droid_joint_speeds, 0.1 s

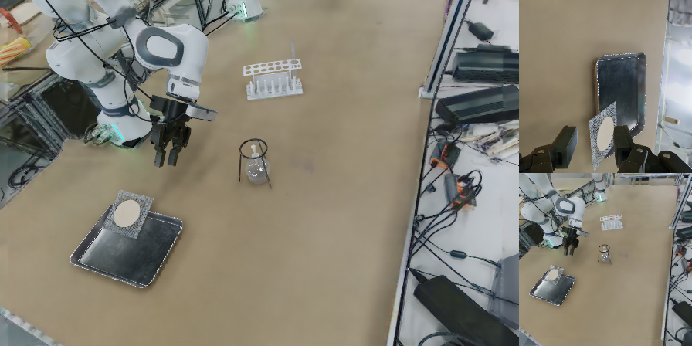R joints -2 -10 -3 -158 -64 127 45, 342 -190 133, -6 -71 -71, 3 -71 71, 40. Camera 883 -588 737, -34 56 -75, 91 41 -11

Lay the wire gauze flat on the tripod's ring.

[0.01, 0.33, 0.10, -0.14, -0.41, -0.27, 0.74, 0.38]
